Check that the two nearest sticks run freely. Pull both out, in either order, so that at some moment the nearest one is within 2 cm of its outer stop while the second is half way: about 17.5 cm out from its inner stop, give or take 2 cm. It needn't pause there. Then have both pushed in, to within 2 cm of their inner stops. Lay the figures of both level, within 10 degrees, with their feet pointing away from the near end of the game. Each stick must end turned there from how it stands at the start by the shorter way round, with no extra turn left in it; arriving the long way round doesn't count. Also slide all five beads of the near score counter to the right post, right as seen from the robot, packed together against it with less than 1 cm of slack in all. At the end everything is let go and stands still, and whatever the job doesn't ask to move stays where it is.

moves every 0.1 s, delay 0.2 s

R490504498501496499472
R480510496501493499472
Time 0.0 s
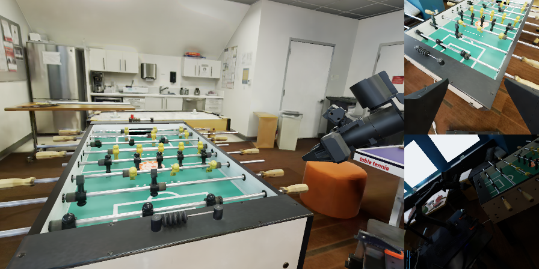C514 R572538382438562548561498580086

R462517491502487498485
R450522489502483497507
R442525488503481497500
R442525488504482498500
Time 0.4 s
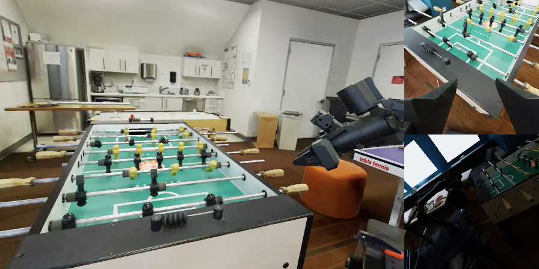C514 R558544378432563539547495588060

R441524488504483499500
R441524487504483498500
R440525487504483498500
R440525488504484499500
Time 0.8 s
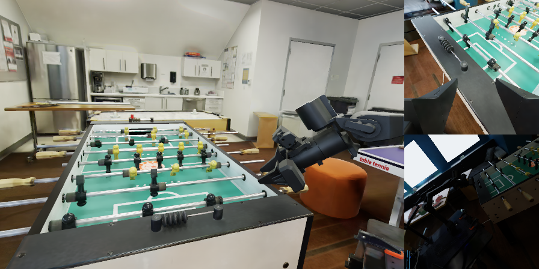C514 R532556373426563523521489597058

R440524488504484500500
R440524487504485500500
R441524488505486499500
R442524487504486499500
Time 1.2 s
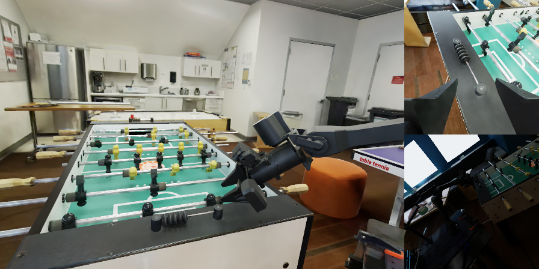C514 R508567368423563510499484599058

R448521490503488500500
R455519490503489500500
R465514493503492500500
R472511493502494501500
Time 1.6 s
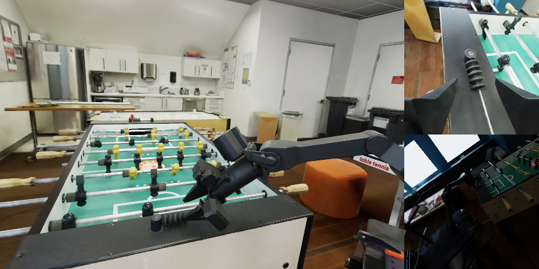C514 R490575364423563500485481597058

R481508496501496500500
R486505497501496500500
R493502499
R497500500
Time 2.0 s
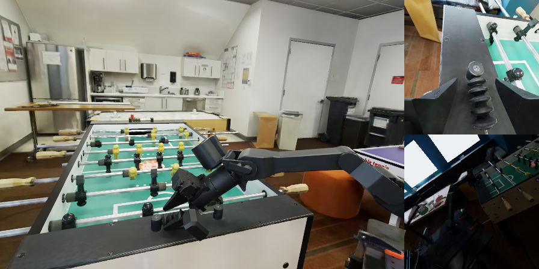C514 R481579362423563496477479595058

hold
hold
hold
R500502501500501500477
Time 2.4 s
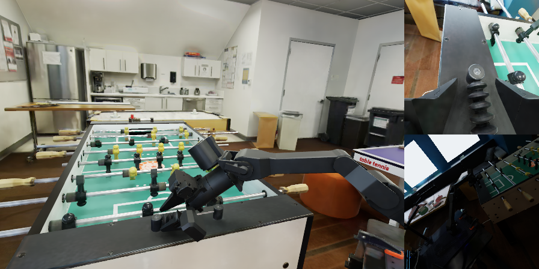C514 R480579362423563496477478595058

R501506502500501500478
R501504501500500500489
R500502501
hold
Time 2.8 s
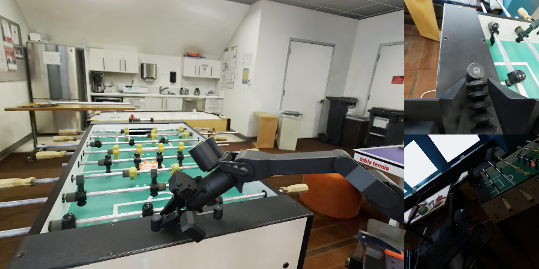C514 R480580362422563496477478595034

hold
R504501501500500500494
R506501502500500500494
R517502506
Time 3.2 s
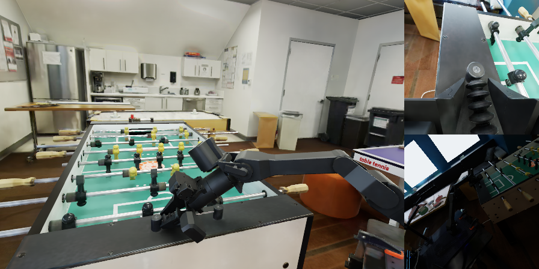C514 R481580363423563496477478595032

R527502510
R532502512
R531501511
R524501509
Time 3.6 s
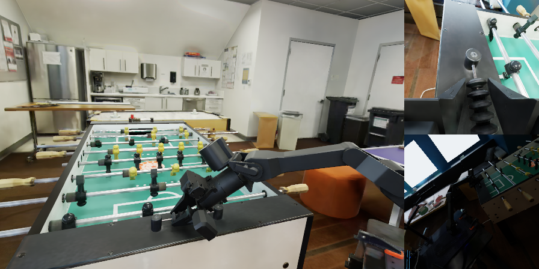C514 R490580366422563496477478595032

R518501507
R513500504
R510500503
R505500502
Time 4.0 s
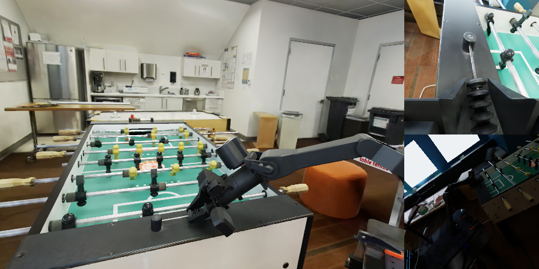C514 R498580369422563496478478595032

R502501501
hold
hold
R503498502499502499535
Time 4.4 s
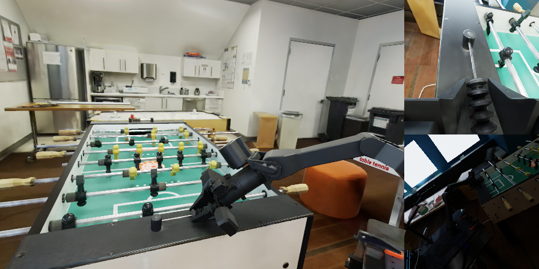C514 R499580369422562496477478595031

R506496503498503499535
R511491508496506500524
R515486512495508501500
R518486515494509500500
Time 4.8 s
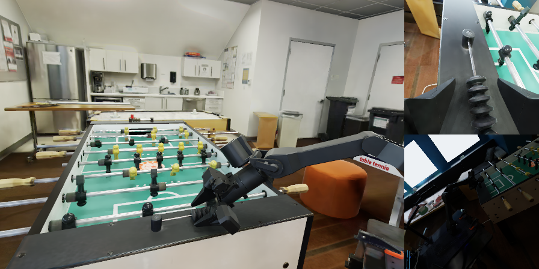C514 R502578371422563498482482597068

R518485515494509500500
R521487518494510500500
R522486520494511501500
R528486527494514501500
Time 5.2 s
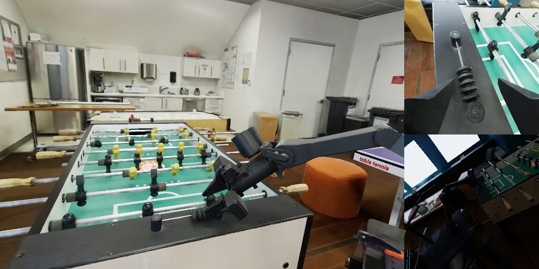C514 R509572378422563503496490599066

R533487532493517501500
R540489539494520502500
R544491544495521502500
R546494547496522503500
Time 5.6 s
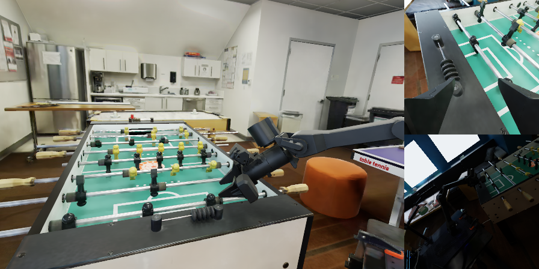C514 R523567391423562517520498598066

R546496548496522503500
R545499548497522503500
R546500549497522503500
R546502548498521504500
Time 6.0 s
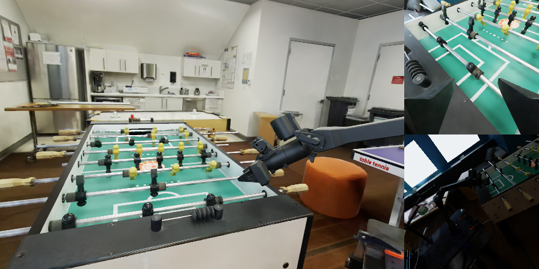C514 R539565408428560534545504589066

R546503548498521504500
R545506548498522505500
R545506548497522505500
R545509548497522506500
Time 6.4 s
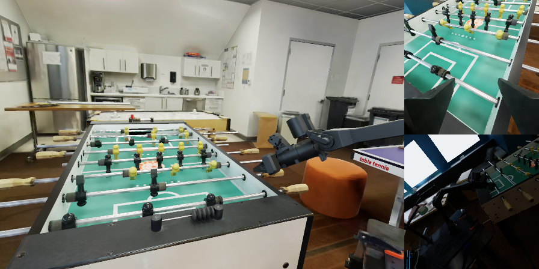C514 R557566428438558553569509572066

R545510548497522506500
R544511548498522507500
R543511547498521508500
R542513547498521509500
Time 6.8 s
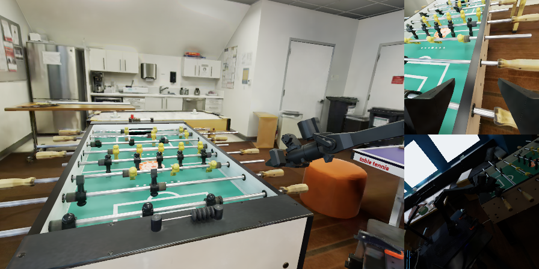C514 R575570448452556568586518547066

R542514548498522510500
R540516547498522512500
R537516546498522514500
R533519545498522518500
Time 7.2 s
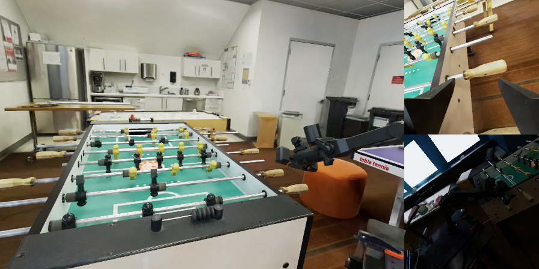C514 R592576467467552579593531519066

R529522543498523521500
R517527536497523527500
R507528529496523532500
R496524515496520532500
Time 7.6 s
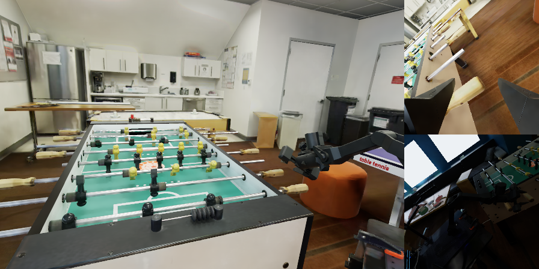C514 R603586484479548586581557488066

R490519506497518530500
R485514499497514526500
R481511495497511525500
R482505494497509520500
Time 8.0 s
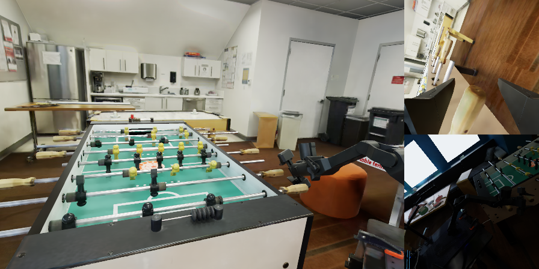C514 R600594487483544588546583468066

R484503494497507517500
R488501496498505512500
R491500497499503509500
R496499499499502504500
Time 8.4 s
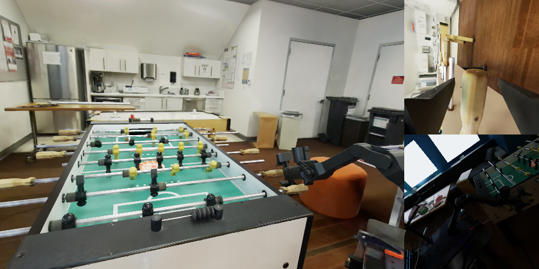C514 R593596485481543588520590460066

hold
hold
hold
hold
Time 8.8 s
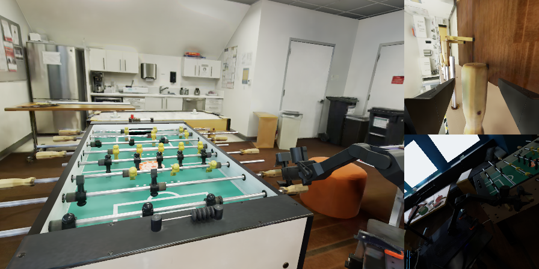C514 R592596485482544588517590459066

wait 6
R499498500501500501473
R496496501501499501473
R497499501500500500485
R499500500500500500505
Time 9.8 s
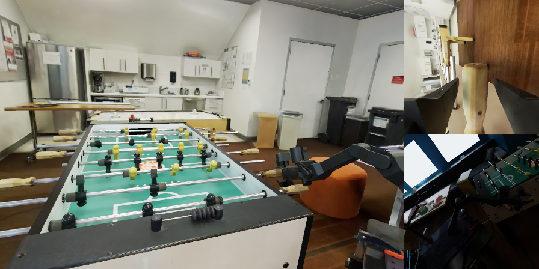C514 R592595485481543589517590460035

hold
hold
hold
hold
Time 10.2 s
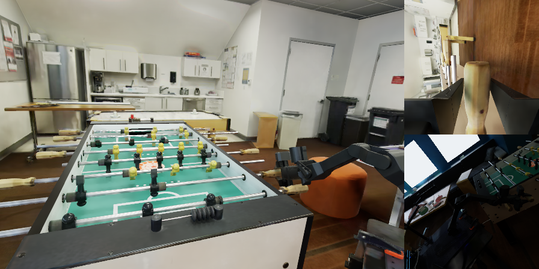C514 R591595485481543588517590460038

R504501502497500499490
R509501504495500498490
R524501509493500497495
R536501513492500497500
R548501517492500497500
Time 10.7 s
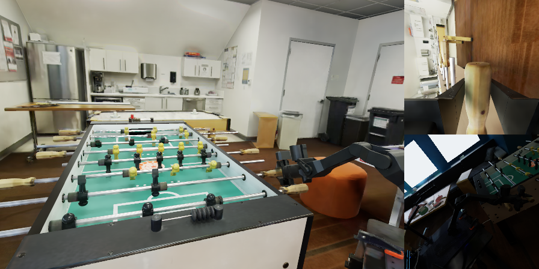C514 R595595486482548586519587455032

R552501519492500497506
R553501520493500497500
R552500520494501497500
R543501516495500497500
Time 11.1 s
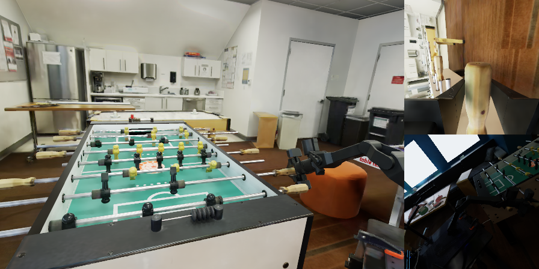C514 R615595494484558580523581446032

R535500512495500498500
R523501508496500499500
R515502505496500499500
R508501503
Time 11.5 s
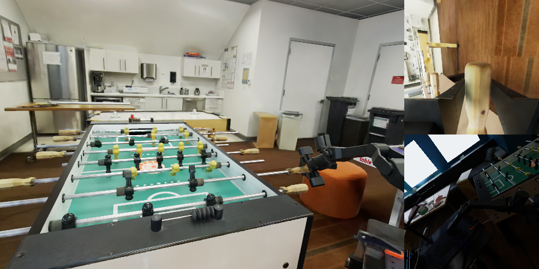C514 R629596499485563576525577441032

R503501501
hold
hold
hold
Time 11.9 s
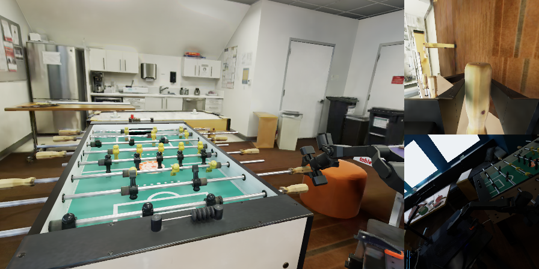C514 R631596500486565575525575439032

hold
R500498496499501500535
R499496491498500500535
R497490481496500500524
R494485473494500500500
R492486462490499500500
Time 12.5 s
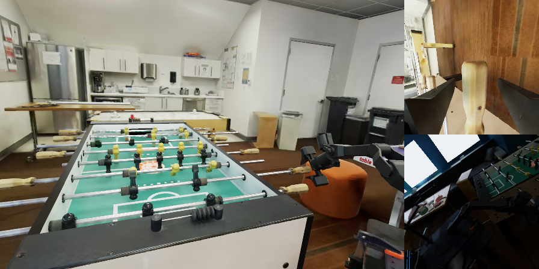C514 R630594496486567573525573437069

R490489455487499499500
R486499447482497497500
R482506443479496496500
R480513442477495495500
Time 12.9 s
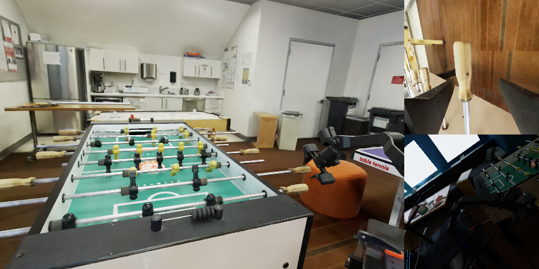C514 R626590479486579560527561426066

R478515444476495495500
R477514453478495495500
R476510462480496496500
R477507475485499497500
